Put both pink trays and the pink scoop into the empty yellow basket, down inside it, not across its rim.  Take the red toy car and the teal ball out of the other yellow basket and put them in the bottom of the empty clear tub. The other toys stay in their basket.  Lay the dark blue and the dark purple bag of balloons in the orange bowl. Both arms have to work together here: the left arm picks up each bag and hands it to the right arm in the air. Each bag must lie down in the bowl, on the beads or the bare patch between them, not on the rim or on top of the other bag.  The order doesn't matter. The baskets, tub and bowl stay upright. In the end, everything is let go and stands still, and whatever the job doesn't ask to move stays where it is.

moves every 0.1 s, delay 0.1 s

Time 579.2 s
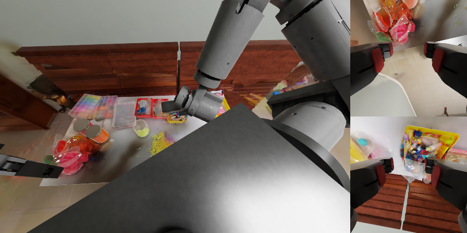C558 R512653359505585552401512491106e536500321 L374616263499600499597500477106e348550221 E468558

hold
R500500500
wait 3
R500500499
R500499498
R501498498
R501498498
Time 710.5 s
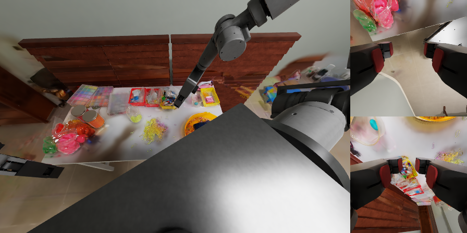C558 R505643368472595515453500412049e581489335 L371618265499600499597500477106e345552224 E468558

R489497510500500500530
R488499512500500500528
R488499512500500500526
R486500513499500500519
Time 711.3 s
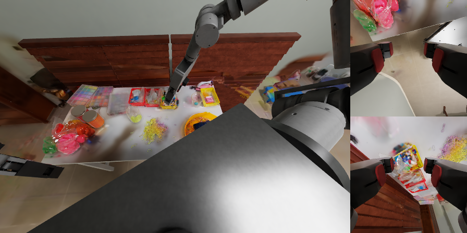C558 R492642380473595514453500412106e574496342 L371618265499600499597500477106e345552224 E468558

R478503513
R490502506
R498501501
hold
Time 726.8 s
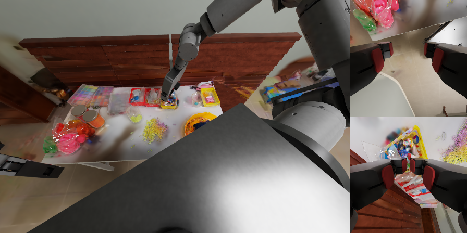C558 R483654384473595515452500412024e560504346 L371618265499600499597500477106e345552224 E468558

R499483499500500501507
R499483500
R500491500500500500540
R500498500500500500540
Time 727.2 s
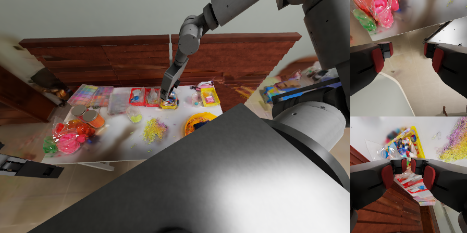C558 R482648383473595515453500412040e563502345 L371618265499600499597500477106e345552224 E468558

R500501500500500500540
R500501500500500500540
R500501500500500500524
R500500501500500500511
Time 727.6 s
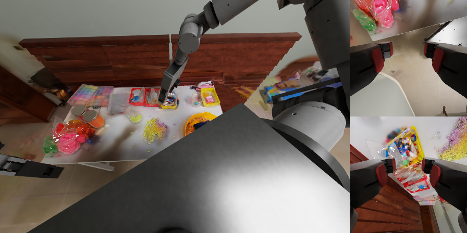C558 R482648383473595515453500412099e563501345 L371618265499600499597500477106e345552224 E468558

R500500501500500500505
hold
hold
R500500500500500500460
R500500500500500500460
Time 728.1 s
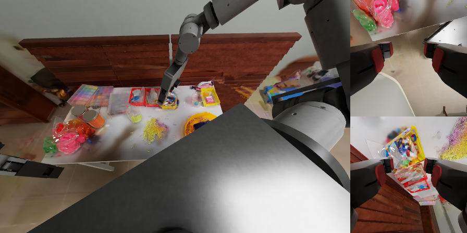C558 R482648383473595515453500412076e563501345 L371618265499600499597500477106e345552224 E468558

R500500500500500500460
R500500500500500500460
R500500500500500500496
R500500500500500500473
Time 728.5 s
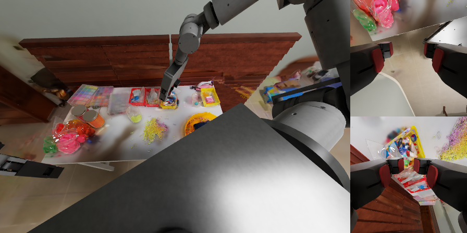C558 R482648383473595515453500412017e563501345 L371618265499600499597500477106e345552224 E468558

hold
hold
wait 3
R500500500500500500540
R500500500500500500540
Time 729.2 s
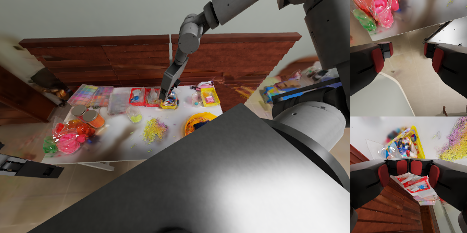C558 R482648383473595515453500412002e563501345 L371618265499600499597500477106e345552224 E468558

R500500500500500500540
R499499500500500500540
R500500500500500500540
R500500500500500500534
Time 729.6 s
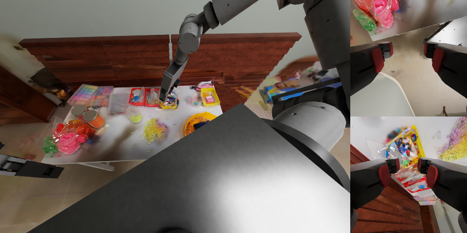C558 R482648383473595515453500412076e563501345 L371618265499600499597500477106e345552224 E468558

R500500500500500500536
R500500500500500500511
hold
hold
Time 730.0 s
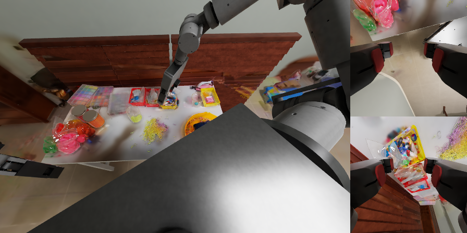C558 R482648383473595515452500412106e563501345 L371618265499600499597500477106e345552224 E468558

R500500500500500500495
R500500500500500500495
R500500500500500500493
R500500500500500500493
R500500500500500500493
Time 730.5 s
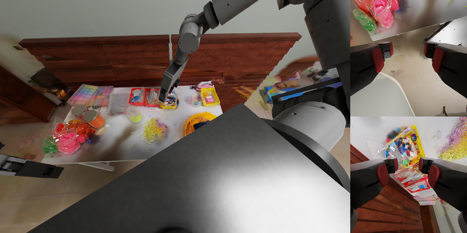C558 R482648383473595515452500412088e563501345 L371618265499600499597500477106e345552224 E468558

R500500500500500500493
R500500500500500500493
R500500500500500500493
R500500500500500500493
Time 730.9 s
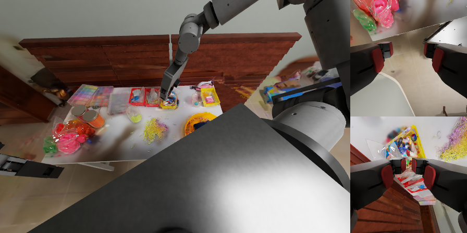C558 R482648383473595515453500412051e563501345 L371618265499600499597500477106e345552224 E468558

R500500500500500500493
R500500500500500500493
R500500500500500500493
R500500500500500500493
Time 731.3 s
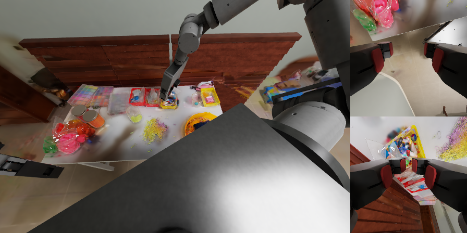C558 R482648383473595515453500412027e563501345 L371618265499600499597500477106e345552224 E468558

R500500500500500500493
R500500500500500500496
R500500500500500500493
R500500500500500500496
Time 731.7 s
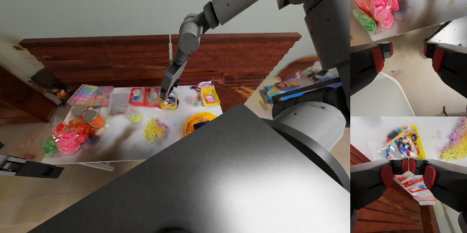C558 R482648383473595515453500412003e563501345 L371618265499600499597500477106e345552224 E468558

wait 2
R500500500500500500507
hold
R500500500500500500507
hold
R500500500500500500540
R500500500500500500540
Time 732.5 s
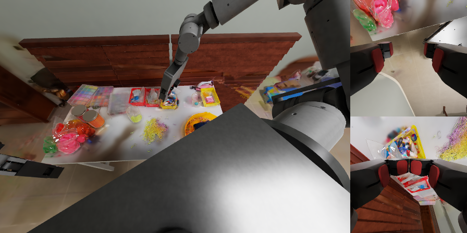C558 R482648383473595515453500412013e563501345 L371618265499600499597500477106e345552224 E468558

R500500500500500500540
R500500500500500500540
R500500500500500500540
R500500500500500500530
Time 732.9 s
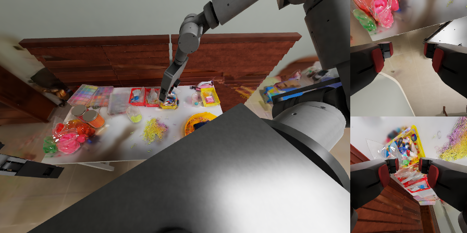C558 R482648383473595515453500412086e563501345 L371618265499600499597500477106e345552224 E468558

R500500500500500500516
R500500500500500500505
hold
hold
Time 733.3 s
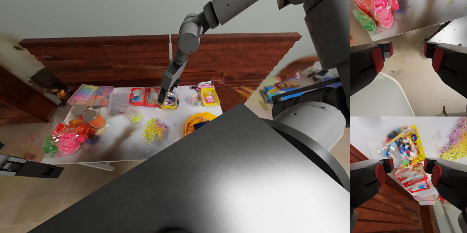C558 R482648383473595515453500412106e563501345 L371618265499600499597500477106e345552224 E468558

R500502500500500499460
R500503500500499499460
R500504500500500500480
R500505499500500500462
R500509500500500500508
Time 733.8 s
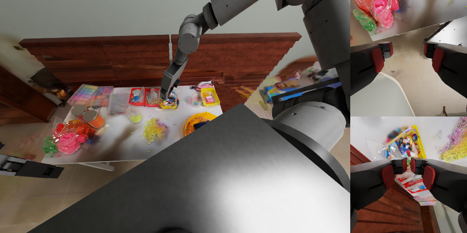C558 R482649384473595515452500412021e563502345 L371618265499600499597500477106e345552224 E468558

R501513500500500500516
R501514500
R500514500500500500505
R500511500500500500519
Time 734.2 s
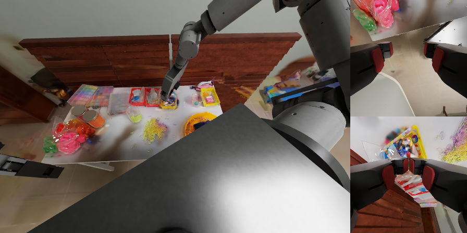C558 R483654384473595515452500412025e561504346 L371618265499600499597500477106e345552224 E468558

R500509500
R500505500
R500503500500500500518
hold
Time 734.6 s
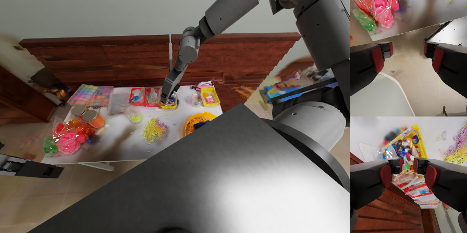C558 R483657384473595515452500412038e559505347 L371618265499600499597500477106e345552224 E468558

hold
R500500500500500500514
hold
hold
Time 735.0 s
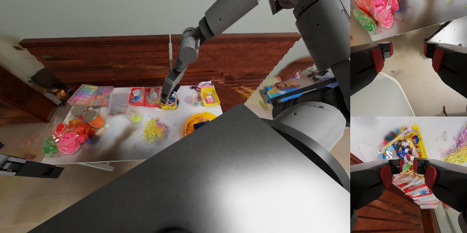C558 R483657384473595515452500412029e559505347 L371618265499600499597500477106e345552224 E468558

R500500500500500500510
R500500500500500500514
hold
R500500500500500500505
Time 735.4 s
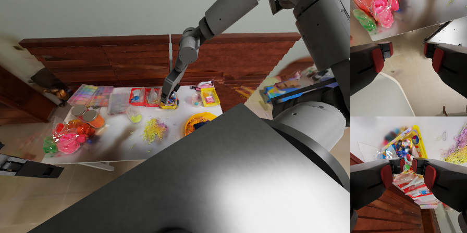C558 R483657384473595515452500412022e559505347 L371618265499600499597500477106e345552224 E468558

R500500500500500500520
R500500500500500500495
hold
R500500500500500500514
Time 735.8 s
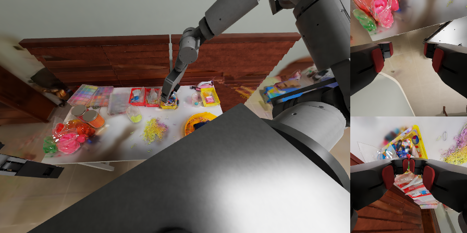C558 R483657384473595515452500412014e559505347 L371618265499600499597500477106e345552224 E468558

hold
hold
R500500500500500500512
R500500500500500500508
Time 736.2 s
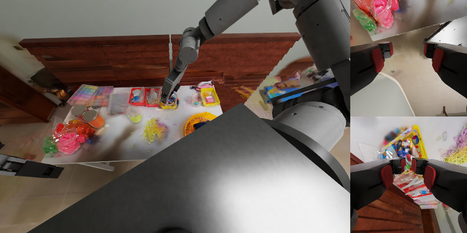C558 R483657384473595515452500412033e559505347 L371618265499600499597500477106e345552224 E468558

hold
R500500500500500500510
R500500500500500500509
hold
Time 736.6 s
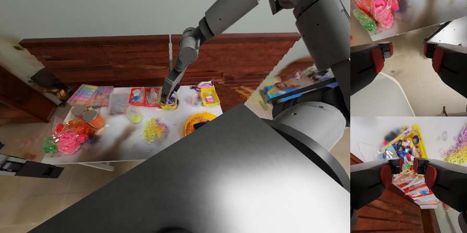C558 R483657384473595515452500412029e559505347 L371618265499600499597500477106e345552224 E468558

R500500500500500500510
R500500500500500500508
hold
R500500500500500500510
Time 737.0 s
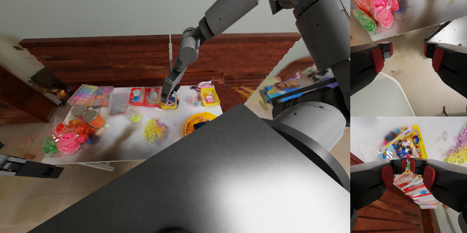C558 R483657384473595515452500412024e559505347 L371618265499600499597500477106e345552224 E468558

R500500500500500500508
hold
R500500500500500500507
R500500500500500500518
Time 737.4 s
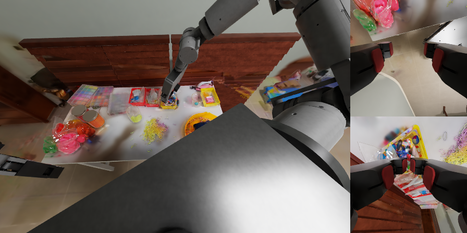C558 R483657384473595515452500412028e559505347 L371618265499600499597500477106e345552224 E468558

hold
R500500500500500500507
R500500500500500500516
hold
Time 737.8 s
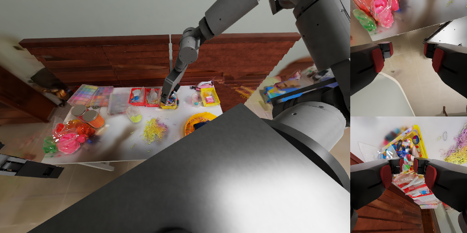C558 R483657384473595515452500412035e559505347 L371618265499600499597500477106e345552224 E468558

hold
R500500500500500500526
hold
hold
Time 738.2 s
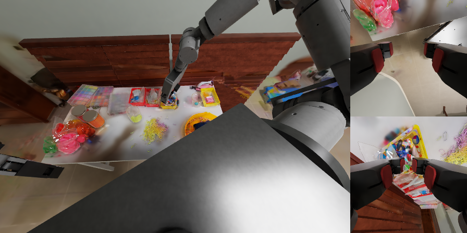C558 R483657384473595515452500412021e559505347 L371618265499600499597500477106e345552224 E468558

R500500500500500500525
R500500500500500500495
R500500500500500500505
R500500500500500500527
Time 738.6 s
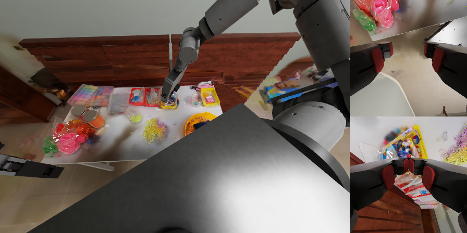C558 R483657384473595515452500412024e559505347 L371618265499600499597500477106e345552224 E468558

hold
hold
R500500500500500500525
R500500500500500500495
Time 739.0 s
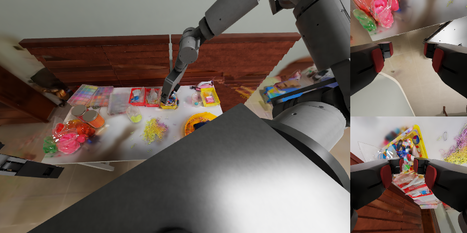C558 R483657384473595515452500412036e559505347 L371618265499600499597500477106e345552224 E468558

hold
R500500500500500500521
hold
hold
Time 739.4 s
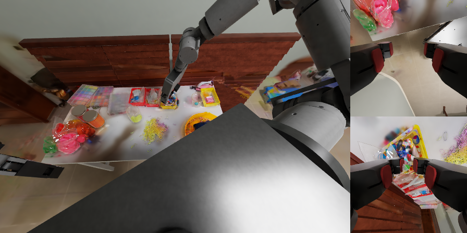C558 R483657384473595515452501412024e559505347 L371618265499600499597500477106e345552224 E468558

R500500500500500500517
hold
hold
R500500500500500500514
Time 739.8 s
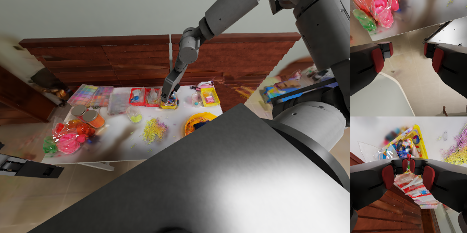C558 R483657384473595515452501412024e559505347 L371618265499600499597500477106e345552224 E468558

R500500500500500500509
hold
R500500500500500500510
R500500500500500500507
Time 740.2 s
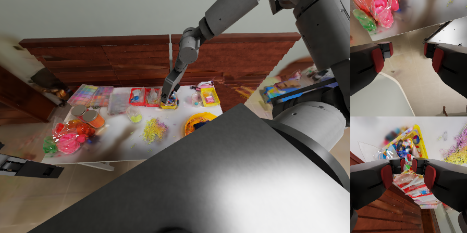C558 R483657384473595515452501412034e559505347 L371618265499600499597500477106e345552224 E468558

hold
R500500500500500500510
R500500500500500500509
hold
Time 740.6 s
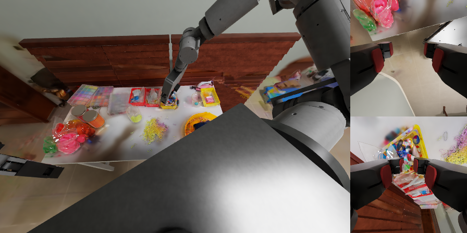C558 R483657384473595515452501412039e559505347 L371618265499600499597500477106e345552224 E468558

R500500500500500500509
R500500500500500500513
hold
R500500500500500500506
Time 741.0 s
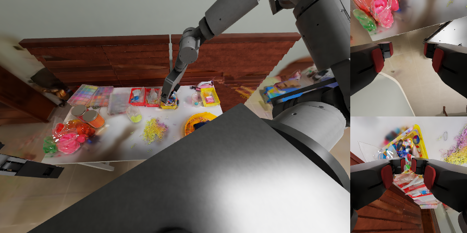C558 R483657384473595515452501412020e559505347 L371618265499600499597500477106e345552224 E468558

R500500500500500500523
hold
hold
R500500500500500500518
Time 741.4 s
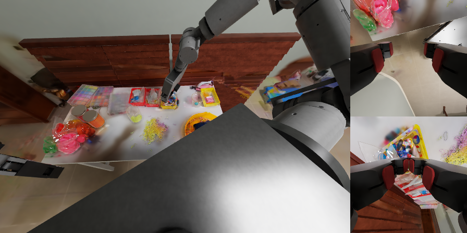C558 R483657384473595515452501412024e559505347 L371618265499600499597500477106e345552224 E468558

hold
hold
R500500500500500500515
hold
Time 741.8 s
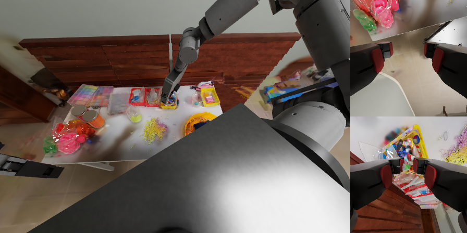C558 R483657384473595515452501412037e559505347 L371618265499600499597500477106e345552224 E468558

hold
R500500500500500500515
hold
hold
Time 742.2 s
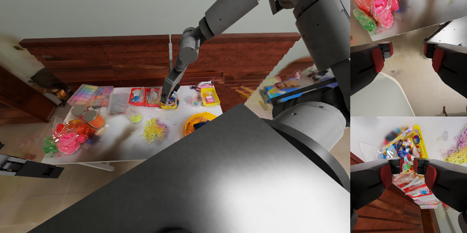C558 R483657384473595515452501412026e559505347 L371618265499600499597500477106e345552224 E468558

R500500500500500500515
hold
hold
R500500500500500500515
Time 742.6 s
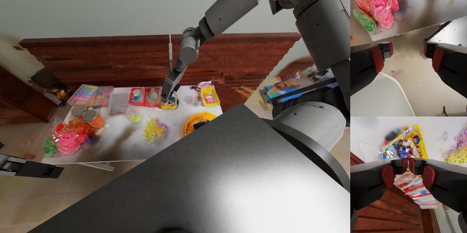C558 R483657384473595515452501412026e559505347 L371618265499600499597500477106e345552224 E468558

hold
hold
R500500500500500500515
hold
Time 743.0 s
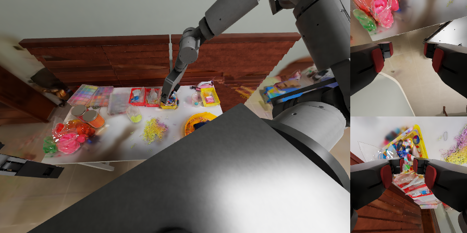C558 R483657384473595515452501412037e559505347 L371618265499600499597500477106e345552224 E468558

hold
R500500500500500500514
hold
hold
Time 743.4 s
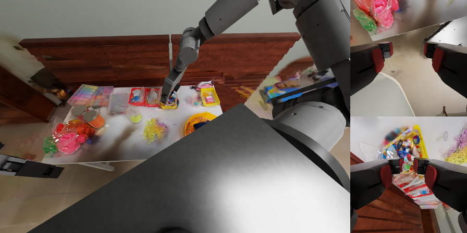C558 R483657384473595515452501412028e559505347 L371618265499600499597500477106e345552224 E468558

R500500500500500500512
R500500500500500500511
hold
R500500500500500500506
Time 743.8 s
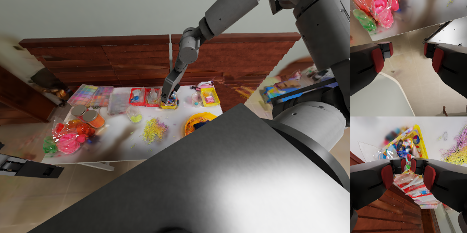C558 R483657384473595515452501412022e559505347 L371618265499600499597500477106e345552224 E468558

R500500500500500500518
hold
hold
R500500500500500500524
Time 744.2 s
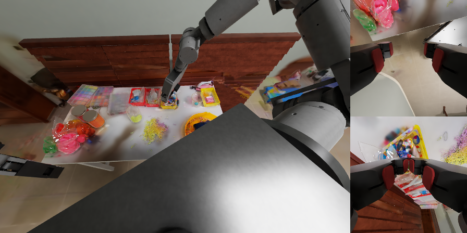C558 R483657384473595515452501412025e559505347 L371618265499600499597500477106e345552224 E468558

R500500500500500500495
hold
R500500500500500500520
hold
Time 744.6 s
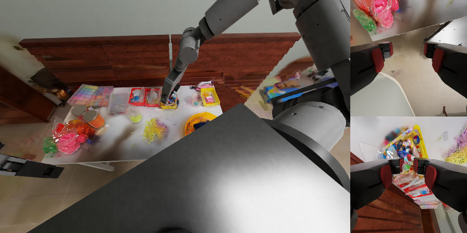C558 R483657384473595515452501412037e559505347 L371618265499600499597500477106e345552224 E468558

hold
R500500500500500500518
hold
hold
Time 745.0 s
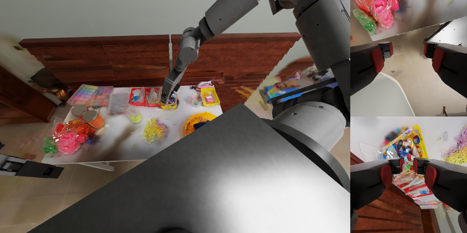C558 R483657384473595515452501412025e559505347 L371618265499600499597500477106e345552224 E468558

R500500500500500500515
R500500500500500500509
hold
R500500500500500500510
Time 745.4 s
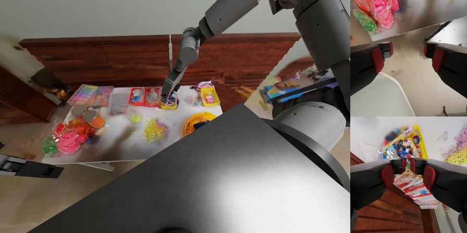C558 R483657384473595515452501412022e559505347 L371618265499600499597500477106e345552224 E468558

R500500500500500500513
R500500500500500500495
R500500500500500500507
R500500500500500500521
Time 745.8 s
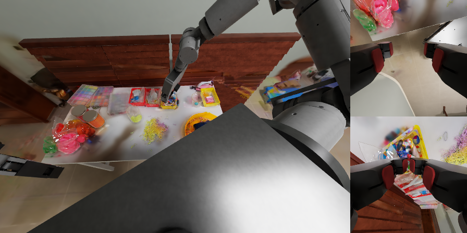C558 R483657384473595515452501412027e559505347 L371618265499600499597500477106e345552224 E468558

hold
R500500500500500500505
R500500500500500500518
hold
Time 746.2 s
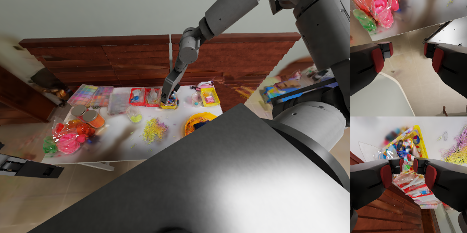C558 R483657384473595515452501412038e559505347 L371618265499600499597500477106e345552224 E468558

hold
R500500500500500500514
R500500500500500500510
hold
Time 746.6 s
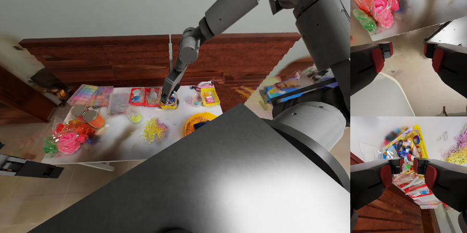C558 R483657384473595515452501412032e559505347 L371618265499600499597500477106e345552224 E468558

R500500500500500500507
R500500500500500500521
hold
R500500500500500500505
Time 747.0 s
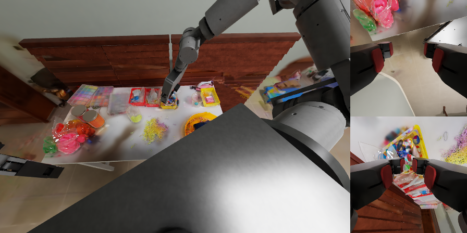C558 R483657384473595515452501412022e559505347 L371618265499600499597500477106e345552224 E468558

R500500500500500500520
hold
R500504500
R500508500500500500518
